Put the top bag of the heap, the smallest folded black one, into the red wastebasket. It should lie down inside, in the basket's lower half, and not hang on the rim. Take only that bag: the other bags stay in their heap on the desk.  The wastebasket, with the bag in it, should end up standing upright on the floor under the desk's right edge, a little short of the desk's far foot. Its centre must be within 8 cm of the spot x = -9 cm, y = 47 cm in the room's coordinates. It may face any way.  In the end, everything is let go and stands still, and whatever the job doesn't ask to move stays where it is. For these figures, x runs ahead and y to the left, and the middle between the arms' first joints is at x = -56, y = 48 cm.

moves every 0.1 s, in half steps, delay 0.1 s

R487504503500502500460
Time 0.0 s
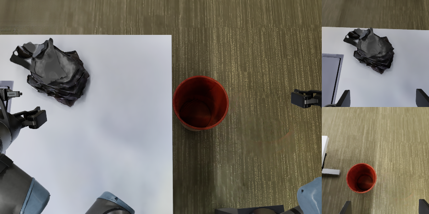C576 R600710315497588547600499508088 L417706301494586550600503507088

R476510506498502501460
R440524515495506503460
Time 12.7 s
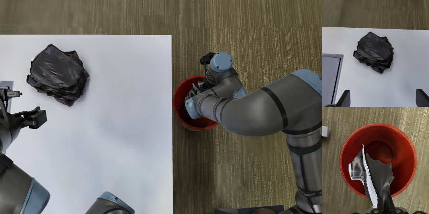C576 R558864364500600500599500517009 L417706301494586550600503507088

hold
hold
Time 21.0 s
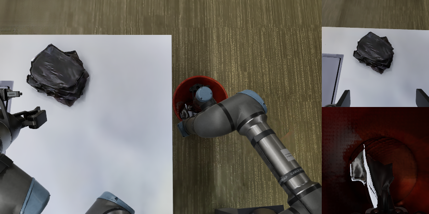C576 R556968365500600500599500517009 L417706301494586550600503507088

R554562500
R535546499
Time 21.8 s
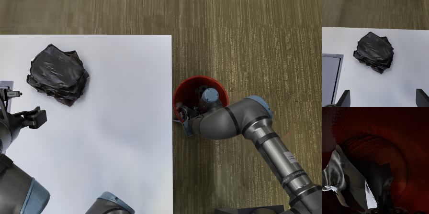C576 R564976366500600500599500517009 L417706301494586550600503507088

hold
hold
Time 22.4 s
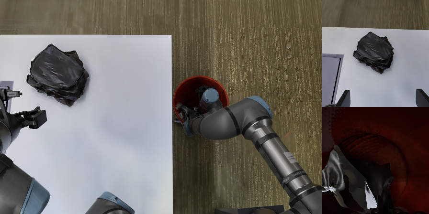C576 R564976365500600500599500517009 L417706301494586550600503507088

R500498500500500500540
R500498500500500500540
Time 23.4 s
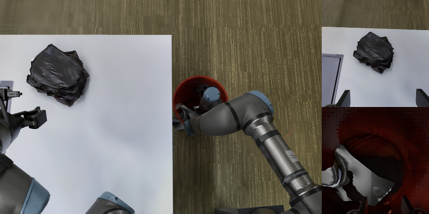C576 R564967365500600500599500517049 L417706301494586550600503507088

R498298501
R501292502
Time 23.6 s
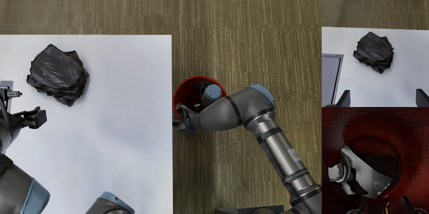C576 R564956365500600500599500517049 L417706301494586550600503507088

R506290502
R529310508498500506500
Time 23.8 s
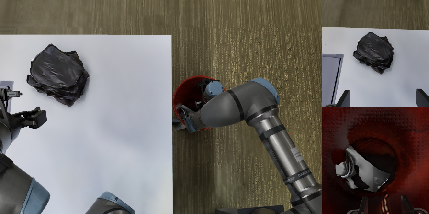C576 R564944365500600500599500517049 L417706301494586550600503507088

R553330512498500508500
R591372523498500516500
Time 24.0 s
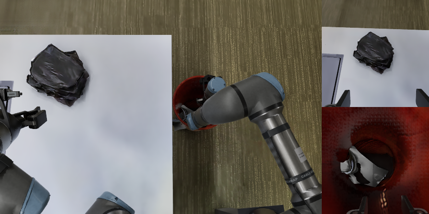C576 R565932366500600500599500517049 L417706301494586550600503507088

R624406530497500520500
R638444534496500522500
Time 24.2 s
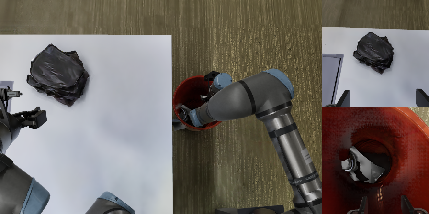C576 R570923367497600499599503517049 L417706301494586550600503507088

R644468535496500524500
R621484529497500520500
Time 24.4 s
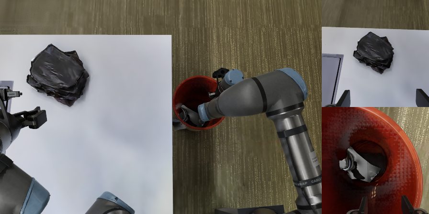C576 R578919368493600498598508517049 L417706301494586550600503507088

R594492526498500516500
R561496519499500510500
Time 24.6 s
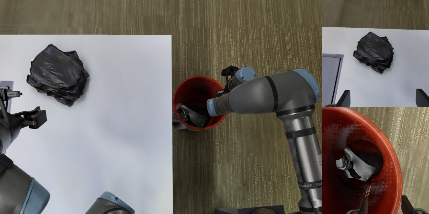C576 R586918370488599497598512517049 L417706301494586550600503507088

R536498512500500506500
R519500505
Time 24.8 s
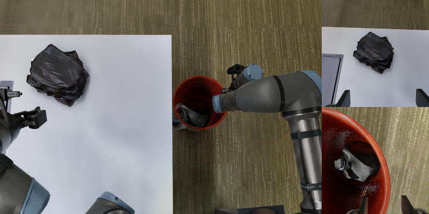C576 R591918372486599497597515517049 L417706301494586550600503507088

R510502501
R504502499
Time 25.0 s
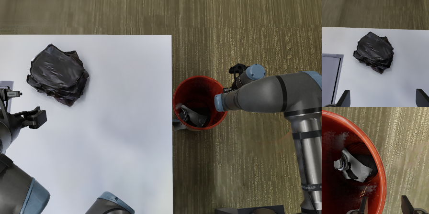C576 R592918372485599497597515517049 L417706301494586550600503507088

hold
hold
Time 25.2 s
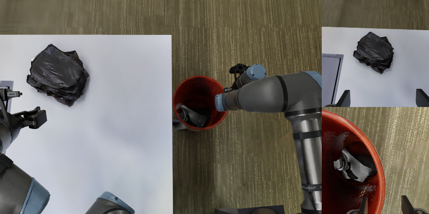C576 R593918372485599497597516517049 L417706301494586550600503507088

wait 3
R498512499
R496522499
R492546500
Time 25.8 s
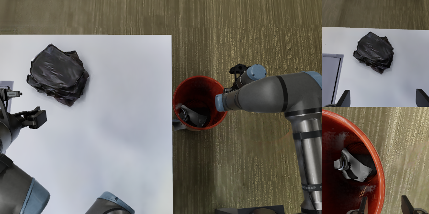C576 R593918372484599497597516517049 L417706301494586550600503507088

R486568498
R482584497
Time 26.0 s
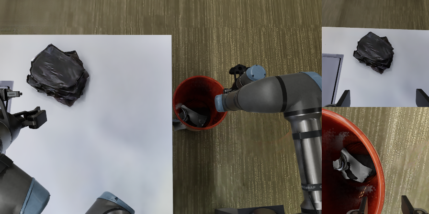C576 R592921372484599497597516517049 L417706301494586550600503507088

R481596495
R483586495
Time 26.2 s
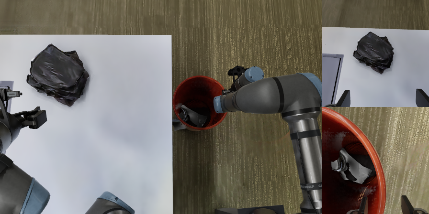C576 R592925372484599497597516517049 L417706301494586550600503507088

R487574496
R490550497
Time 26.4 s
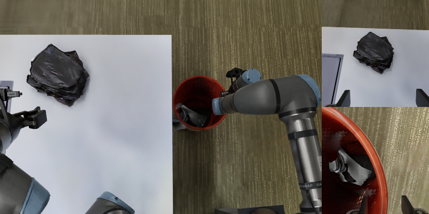C576 R591931372484599497597516517049 L417706301494586550600503507088

R494532498
R496516499
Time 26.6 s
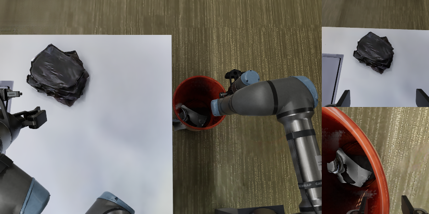C576 R590935371484599497597516517049 L417706301494586550600503507088

R496508499
R498504499
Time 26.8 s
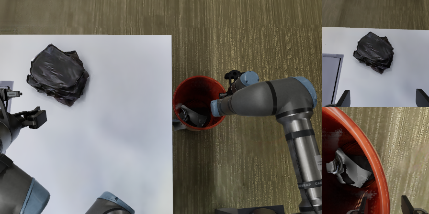C576 R590936371484599497597516517049 L417706301494586550600503507088

hold
hold
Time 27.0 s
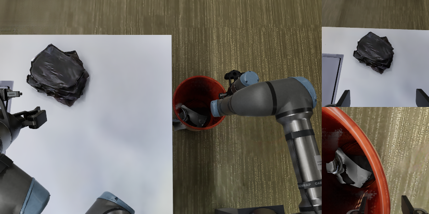C576 R590936371484599497597516517049 L417706301494586550600503507088

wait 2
R499498502500500500460
R499498502500500500460
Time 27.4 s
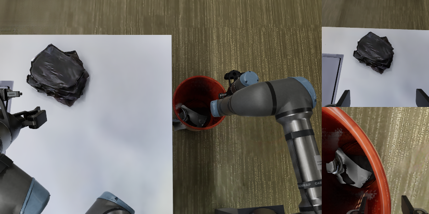C576 R590936371484599497597516517049 L417706301494586550600503507088

R500498500500500500460
hold
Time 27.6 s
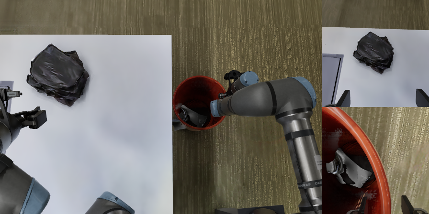C576 R590936371484599497597516517042 L417706301494586550600503507088

R500498500500500500465
R500498500500500500479
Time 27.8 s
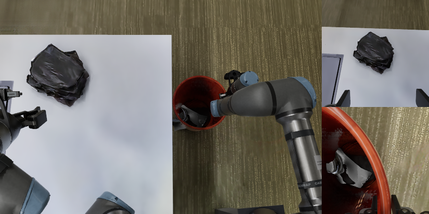C576 R590936371484599497597516517018 L417706301494586550600503507088

R500498500500500500487
R499498502500500500487
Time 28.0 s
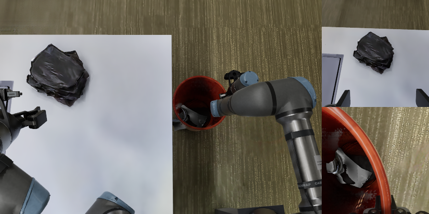C576 R590936371485599497597516517014 L417706301494586550600503507088

R498484499500500500487
R494470498
R476448483
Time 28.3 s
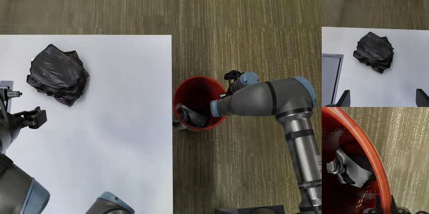C576 R590936371485599497597516517014 L417706301494586550600503507088

R457430467
R419438438
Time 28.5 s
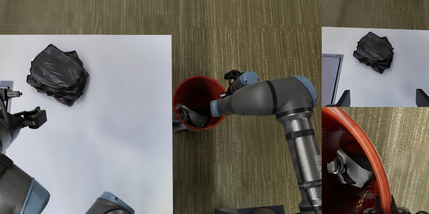C576 R589933370485599497597516517014 L417706301494586550600503507088

R387452413
R359468388
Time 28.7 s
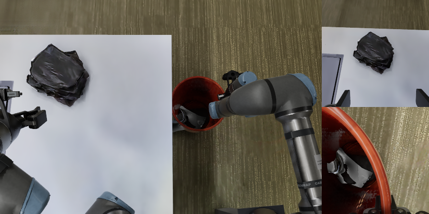C576 R585929367485599497597516517014 L417706301494586550600503507088

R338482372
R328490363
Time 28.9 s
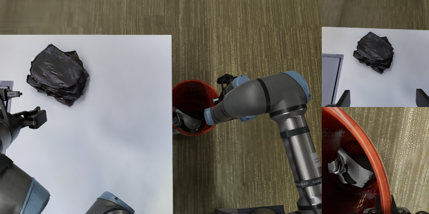C576 R576927361485599497597516517014 L417706301494586550600503507088

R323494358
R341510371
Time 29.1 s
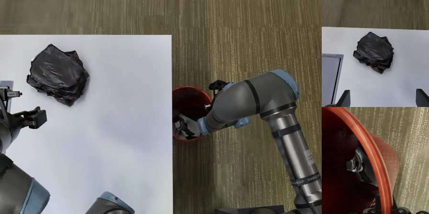C576 R566926353485599497597516517015 L417706301494586550600503507088

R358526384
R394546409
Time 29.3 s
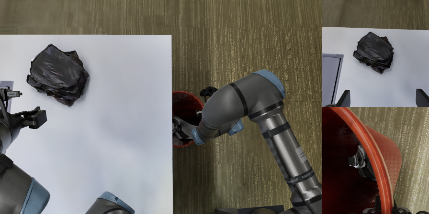C576 R556926345484599497597516517015 L417706301494586550600503507088

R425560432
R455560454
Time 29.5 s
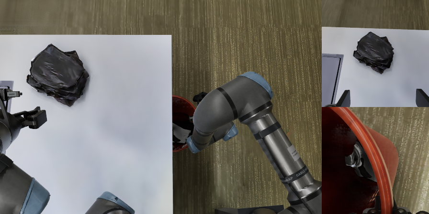C576 R548928339484599497597516517014 L417706301494586550600503507088

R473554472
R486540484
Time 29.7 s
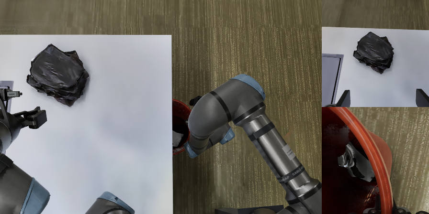C576 R545932336484599497597516517014 L417706301494586550600503507088

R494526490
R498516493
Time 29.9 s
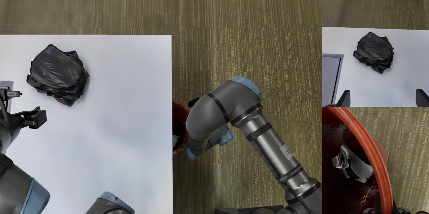C576 R544934335484599497597516517013 L417706301494586550600503507088

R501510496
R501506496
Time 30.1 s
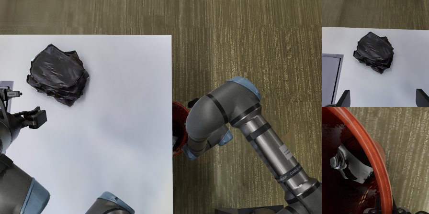C576 R544935335484599497597516517013 L417706301494586550600503507088

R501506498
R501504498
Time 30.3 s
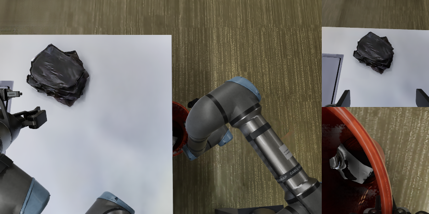C576 R544935335484599497597516517013 L417706301494586550600503507088

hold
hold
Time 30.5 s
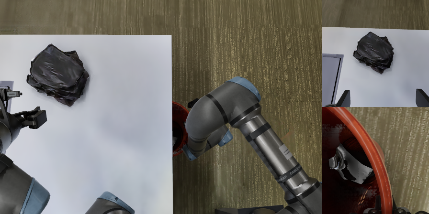C576 R544936335485599497597516517013 L417706301494586550600503507088

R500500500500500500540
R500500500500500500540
